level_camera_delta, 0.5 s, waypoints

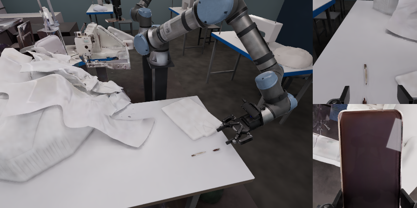R -344 323 1654, 0 100 0, -49 0 87, 81. L 299 573 487, -85 48 -21, -26 -4 96, 71. Camera 616, 0 62 78, 100 0 0

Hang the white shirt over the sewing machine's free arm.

R500500500500500500460 L470539554535502436499
